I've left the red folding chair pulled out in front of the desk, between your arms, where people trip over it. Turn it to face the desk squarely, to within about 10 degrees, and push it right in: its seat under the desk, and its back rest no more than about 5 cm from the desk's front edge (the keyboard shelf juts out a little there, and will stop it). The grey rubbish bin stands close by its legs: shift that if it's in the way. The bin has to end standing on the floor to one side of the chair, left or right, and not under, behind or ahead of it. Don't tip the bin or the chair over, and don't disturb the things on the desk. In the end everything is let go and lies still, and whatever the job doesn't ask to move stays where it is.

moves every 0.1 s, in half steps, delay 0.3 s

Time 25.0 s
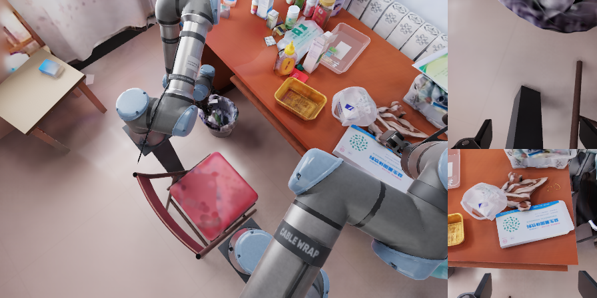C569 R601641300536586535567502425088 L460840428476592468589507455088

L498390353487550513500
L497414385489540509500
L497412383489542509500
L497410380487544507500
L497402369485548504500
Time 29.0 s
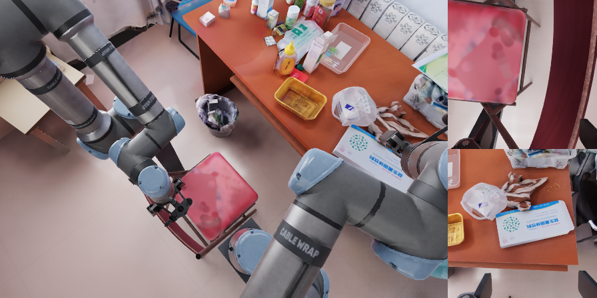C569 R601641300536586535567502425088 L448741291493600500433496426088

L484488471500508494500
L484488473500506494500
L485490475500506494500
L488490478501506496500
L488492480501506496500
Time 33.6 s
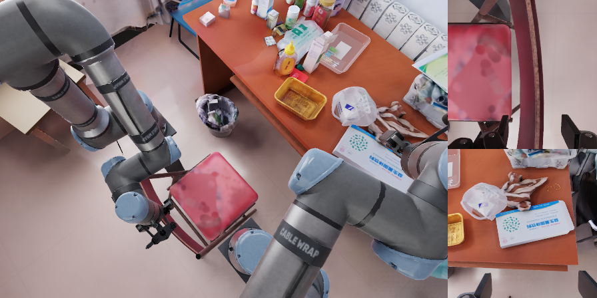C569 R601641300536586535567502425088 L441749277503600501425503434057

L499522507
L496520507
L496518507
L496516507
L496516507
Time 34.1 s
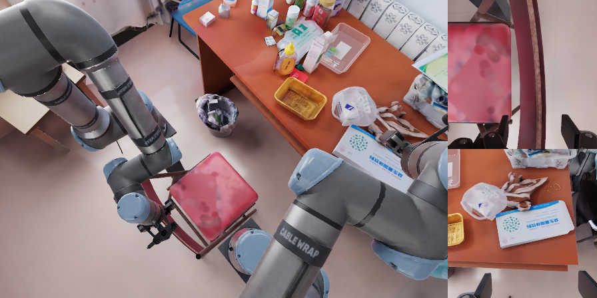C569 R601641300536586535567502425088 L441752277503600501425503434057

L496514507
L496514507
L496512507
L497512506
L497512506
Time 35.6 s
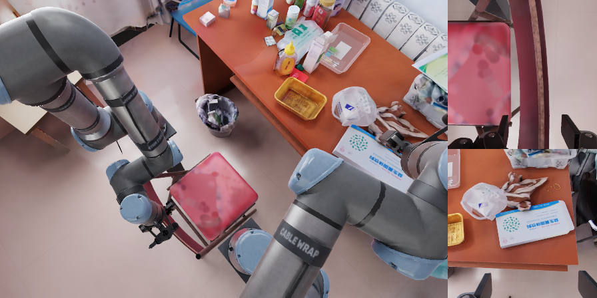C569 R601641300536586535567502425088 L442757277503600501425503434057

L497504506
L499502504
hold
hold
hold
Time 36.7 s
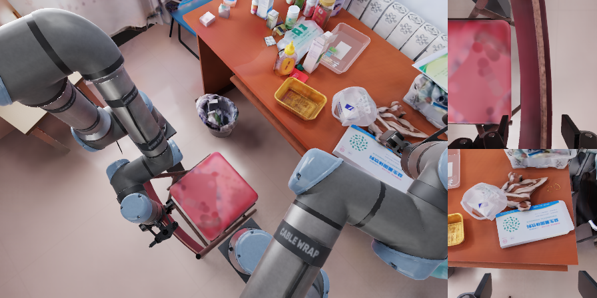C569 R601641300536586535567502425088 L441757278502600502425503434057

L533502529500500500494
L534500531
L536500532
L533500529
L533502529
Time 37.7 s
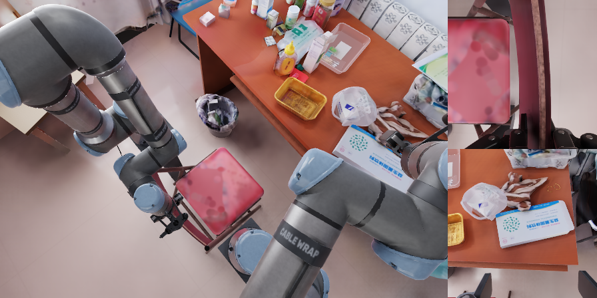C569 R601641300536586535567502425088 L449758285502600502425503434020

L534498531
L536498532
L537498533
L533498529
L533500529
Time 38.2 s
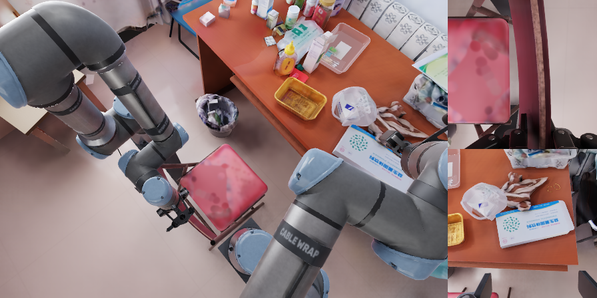C569 R601641300536586535567502425088 L454758290501600502425502434020

L534500531
L536500532
L537500533
L534498531
L534498531
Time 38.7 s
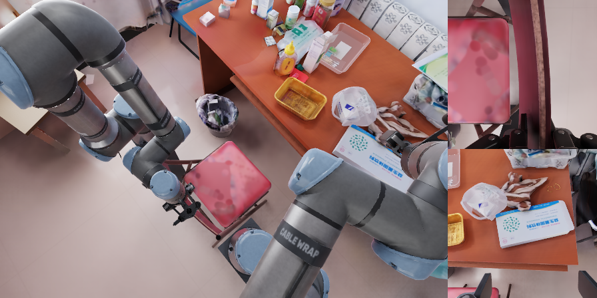C569 R601641300536586535567502425088 L459758295501600502424502434020

L534498531
L536500532500502497500
L537500533
L533500529
L534500531
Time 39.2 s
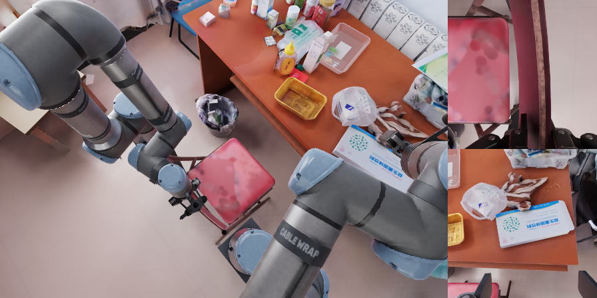C569 R601641300536586535567502425088 L464758299501600502424502435020

L534500531
L536502532
L537500533
L534502531
L534502531
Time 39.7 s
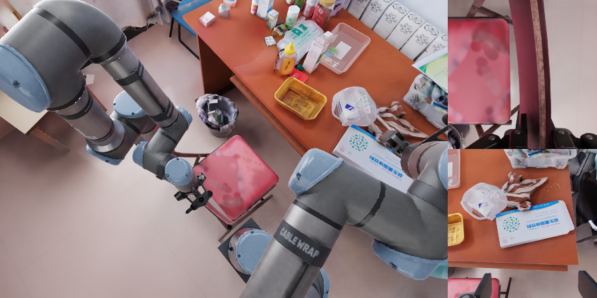C569 R601641300536586535567502425088 L469759304502600502424503435020

L533500532
L536500532
L537498533
L533500529
L534502531
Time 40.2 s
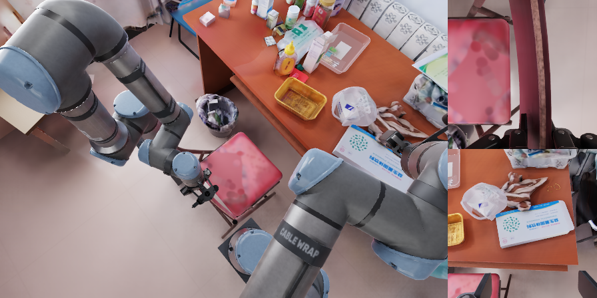C569 R601641300536586535567502425088 L474759309502600502424503435020

L534502531
L536504532500502500500
L537502533
L536500529
L536498529
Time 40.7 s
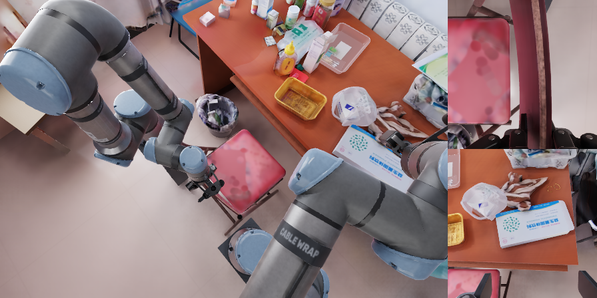C569 R601641300536586535567502425088 L478759313502600502424503435020

L537498528
L539498526
L537498525
L536498524
L534496522
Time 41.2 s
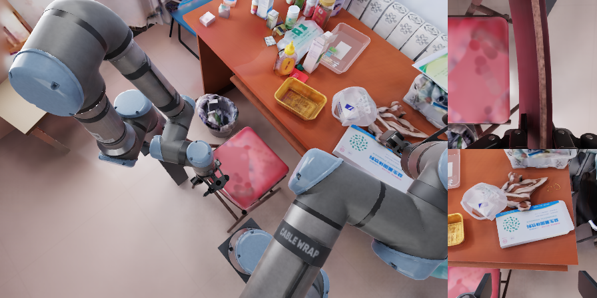C569 R601641300536586535567502425088 L482760318501600502423502436020

L530496518
L529496517
L527498515
L526498514
L524498512
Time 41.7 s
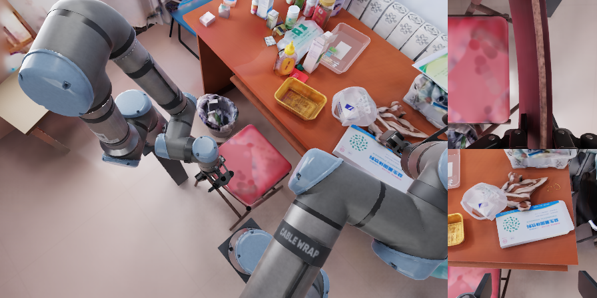C569 R601641300536586535567502425088 L486760321501600502423502436020

L524496512
L523496511
L521496510
L520496508
L518496507
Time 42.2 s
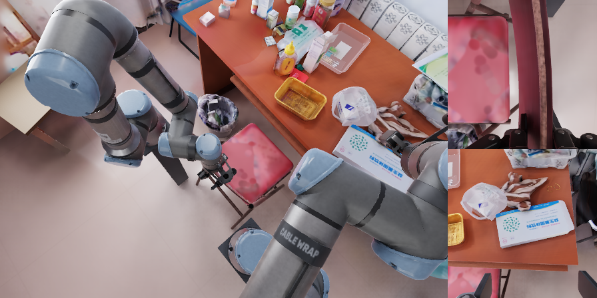C569 R601641300536586535567502425088 L488760324501600502423502436020

L518496507
L517496505
L517498505
L517498505
L517496505
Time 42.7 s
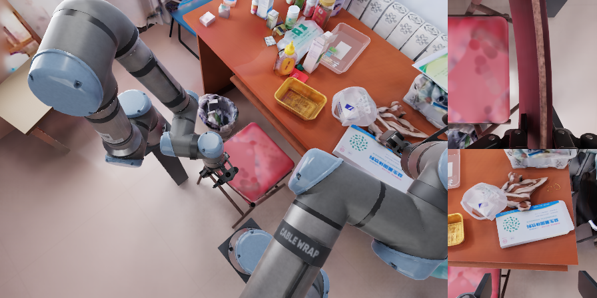C569 R601641300536586535567502425088 L490760325501600502423502436020

L517496505
L517496505
L516498507
L516498507
L516498507
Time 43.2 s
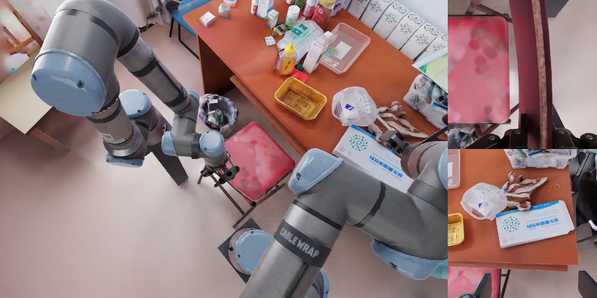C569 R601641300536586535567502425088 L491760326501600502423502436020

L516496504
L514496503
L513498501
L513498501
L511500500
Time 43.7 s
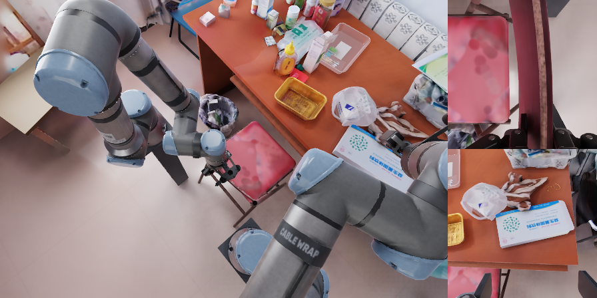C569 R601641300536586535567502425088 L492760327501600502423502436020

L500500500500500500500
hold
hold
hold
hold
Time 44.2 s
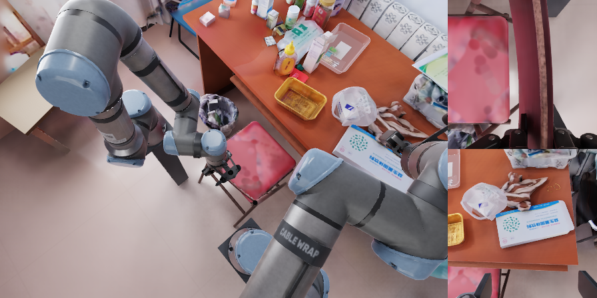C569 R601641300536586535567502425088 L492760327501600502423502436020

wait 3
L504500504
L507502507
L516502512
L523502519
L530502526
L539500529
L544498532
L546498533
L544498535
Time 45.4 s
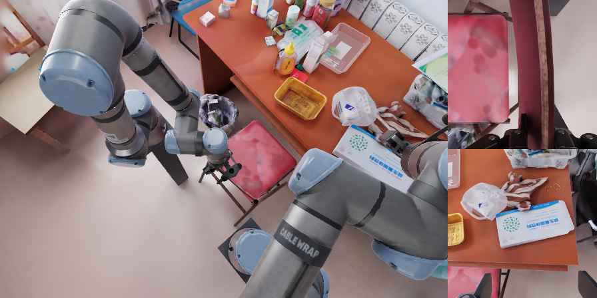C569 R601641300536586535567502425088 L493761329501600502423501436020

L544498535501502499500
L544498535
L544496535
L544494535
L544496535
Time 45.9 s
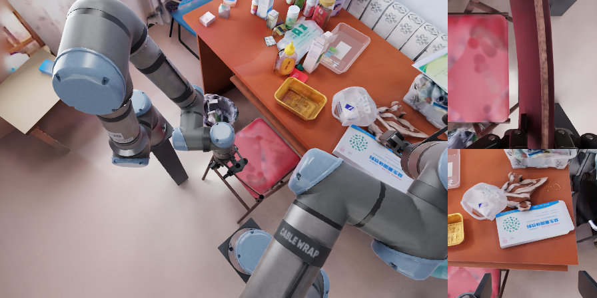C569 R601641300536586535567502425088 L499761333501600502423502436020

L546496536500502497500
L546498536
L546496536
L546496536501502496500
L546496536
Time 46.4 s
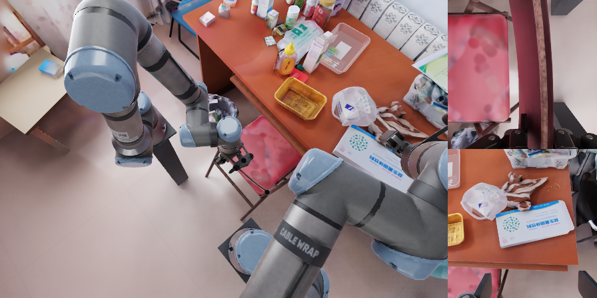C569 R601641300536586535567502425088 L504760338501600502423502437020

L546498536503502494500
L546496536503502494500
L547496535504502493500
L547498535504500493500
L547498535504500493500
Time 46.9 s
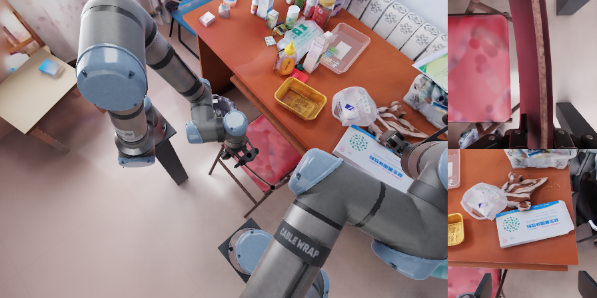C569 R601641300536586535567502425088 L509760343502600502422503438020

L547500537506500491500
L547498537506500491500
L547496537507502493500
L547496537507502493500
L547496537507502493500
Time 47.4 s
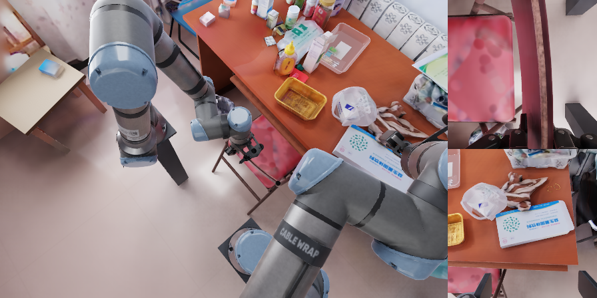C569 R601641300536586535567502425088 L515760348505600504422506438020

L547496537506500491500
L547498537506500491500
L547500537504500493500
L547500537504500493500
L546500536504500493500
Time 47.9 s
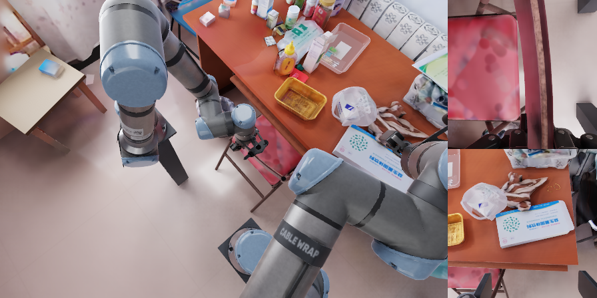C569 R601641300536586535567502425088 L521760353508599507422511439020

L546502536504500493500
L546500536506500494500
L544500535504500496500
L541498532
L540500531
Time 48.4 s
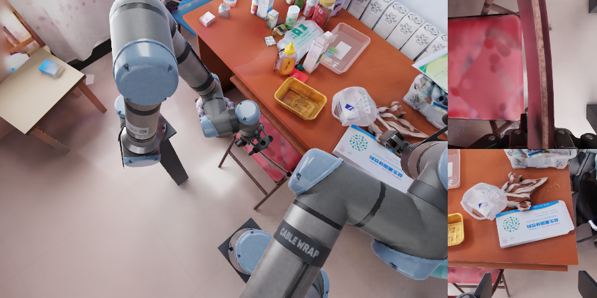C569 R601641300536586535567502425088 L527760358511599509422514439020

L534500528501502496500
L530500524
L529500522
L527498521
L527498518
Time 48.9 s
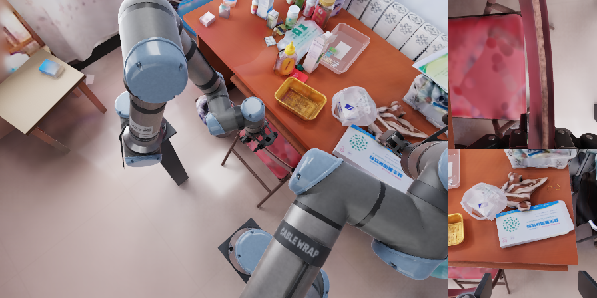C569 R601641300536586535567502425088 L531761362513599510422516440020

L526498517
L523500517
L521500515
L520500514
L519498512
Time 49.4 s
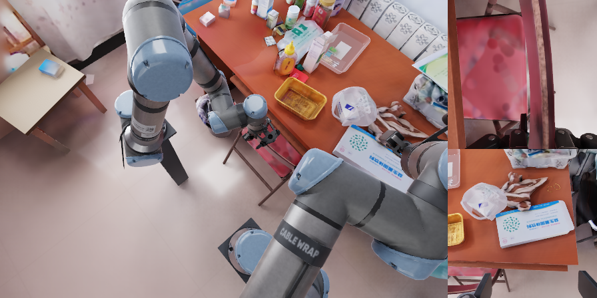C569 R601641300536586535567502425088 L534761365514599510422517440020

L517498511
L517498511
L516500510
L516500510
L514502511
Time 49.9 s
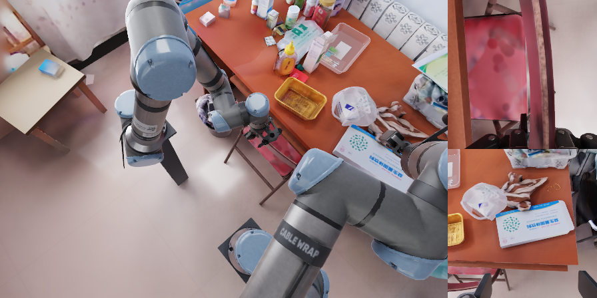C569 R601641300536586535567502425088 L536761366514599510422517440020

L514502511
L514500511
L516500510
L514498508
L514498508
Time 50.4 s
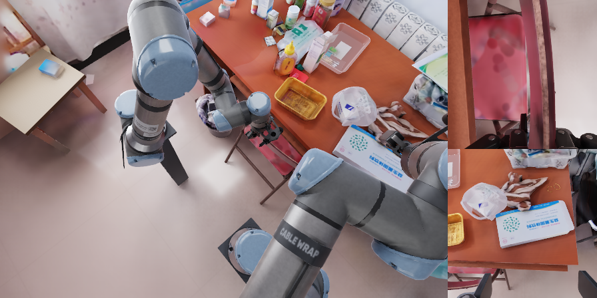C569 R601641300536586535567502425088 L537761367514599510422517440020

L514500508
L514500508
L513500510
L511500508
L510498507
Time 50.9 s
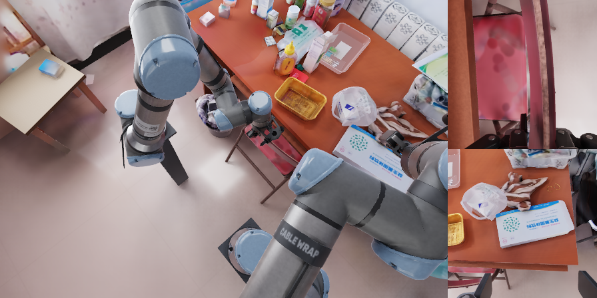C569 R601641300536586535567502425088 L538761368514599510422517440020

L509498506
L509498503
L500500500
hold
hold
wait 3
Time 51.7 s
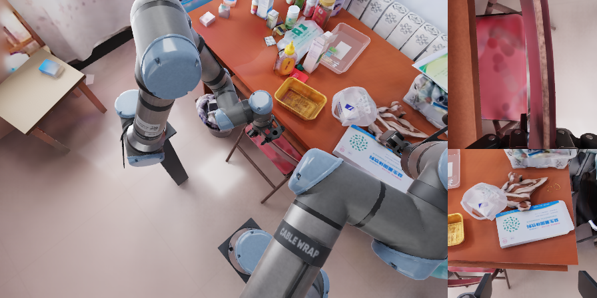C569 R601641300536586535567502425088 L539761369514599510422517440020

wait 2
L501498501
L504496504
L509494506
L513490510
L517486514
L523482517
L526480517
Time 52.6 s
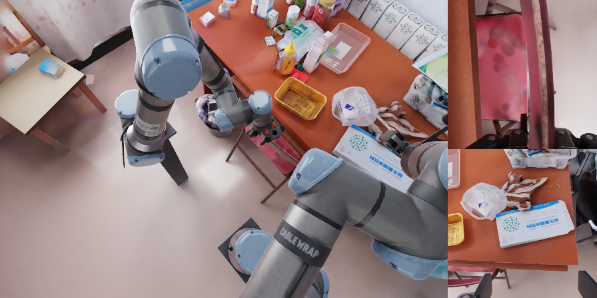C569 R601641300536586535567502425088 L539761369514599510422517440020

L530480518
L526484517
L526486517
L524490515
L523492514
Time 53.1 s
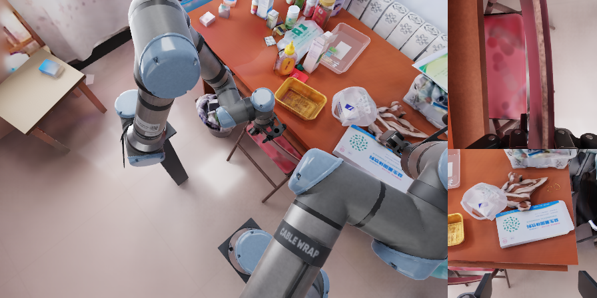C569 R601641300536586535567502425088 L540760371513599510422517440020

L521494512
L521496512
L520496514
L520496514
L520496514
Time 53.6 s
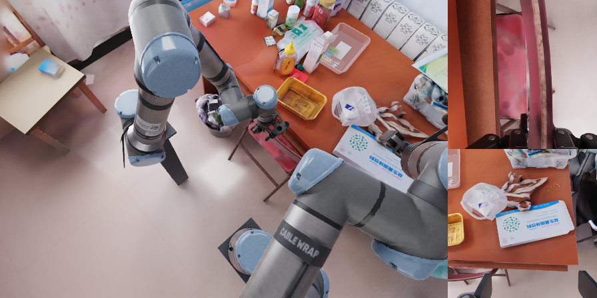C569 R601641300536586535567502425088 L543759372514599510422517440020

L520496514
L519496512
L519496510
L520496511
L500500500500500500500
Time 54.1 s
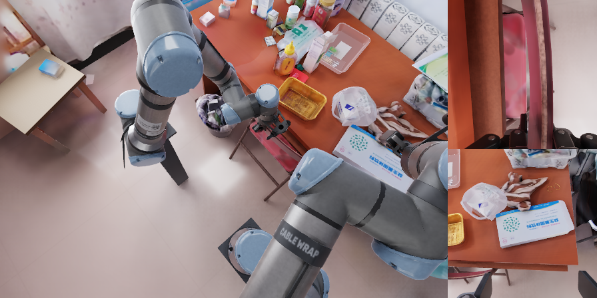C569 R601641300536586535567502425088 L544759373513599510422517440020

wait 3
L499488499500500500540
L496476496500500500540
L490438493500500500540
L486406489500500500540
L474372481500500500540
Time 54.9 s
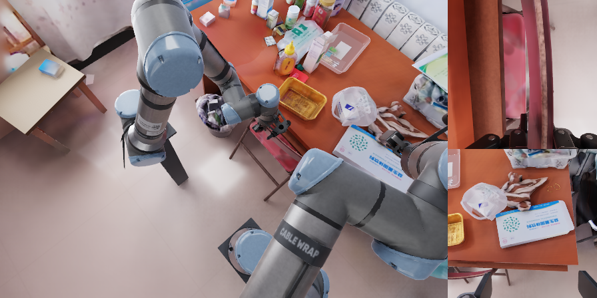C569 R601641300536586535567502425088 L544759373513599510421516440020

L464348474500500500536
L454340464500500500528
L446340458500500500528
L458378465500500500514
L473416476
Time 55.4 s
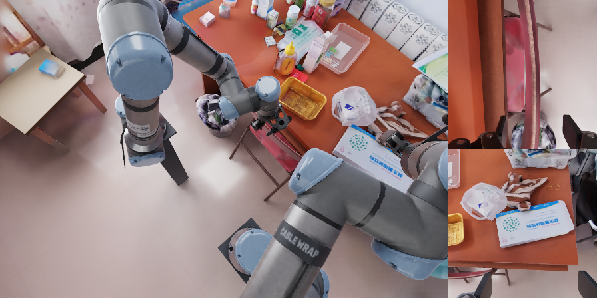C569 R601641300536586535567502425088 L541745371513599510421516440067

L486452486
L496474493
L501484499
L504490501
L504496501
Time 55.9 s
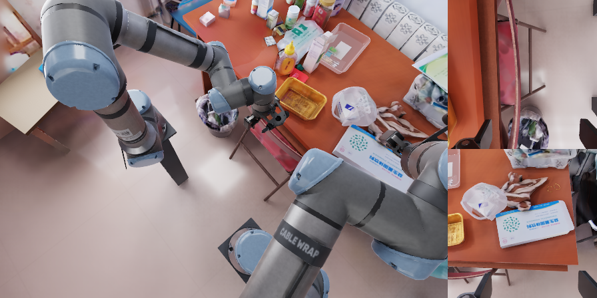C569 R601641300536586535567502425088 L535729367512599510421516440088

L504500501
L503502503
L501504501
L501504501
L500504500
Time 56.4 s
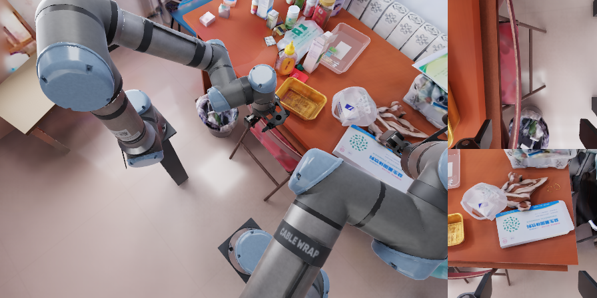C569 R601641300536586535567502425088 L535726366513599510422516440088

hold
hold
hold
hold
hold
hold
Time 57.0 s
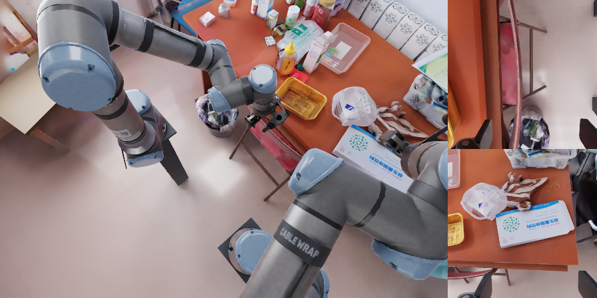C569 R601641300536586535567502425088 L535727366513599510421516440088

hold
hold
hold
hold
hold
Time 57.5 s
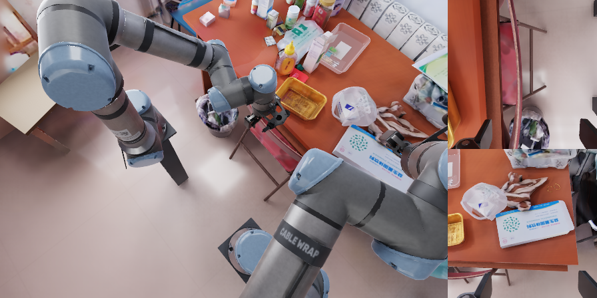C569 R601641300536586535567502425088 L535727366513599510421516440088

hold
hold
hold
hold
hold
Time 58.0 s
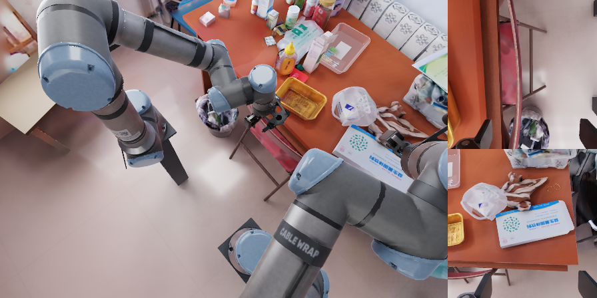C569 R601641300536586535567502425088 L535727366513599510422516440088

done
